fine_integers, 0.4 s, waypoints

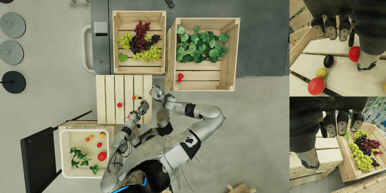R 172 -210 275, -15 -7 -99, 85 50 -16, 58, tips -15 57 143, -14 134 146, -20 81 88, -31 82 80, -48 89 77. L 136 -68 129, 14 9 -99, -2 -100 -9, 48, tips 4 63 144, 3 126 144, 11 84 89, 24 88 82, 39 94 78. Camera 252 -172 987, -8 6 -99, -56 -83 0
17164,-20999,27494,-15091,-26425,2053,5762,-1539,5655,14303,-1389,13447,14564,-1990,8077,8833,-3094,8247,8032,-4810,8925,7662,13644,-6762,12928,-30438,362,-2106,4757,358,6253,14354,275,12583,14385,1073,8434,8935,2403,8755,8242,3933,9431,7836

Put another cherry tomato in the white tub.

17142,-20989,27474,-15085,-26424,2057,5965,-1563,5713,14300,-1429,13362,14572,-1990,8077,8833,-3096,8244,8038,-4811,8925,7664,13655,-6311,12596,-30323,495,-2111,3240,555,6937,14204,454,11842,14261,1072,8434,8935,2403,8755,8242,3934,9430,7840
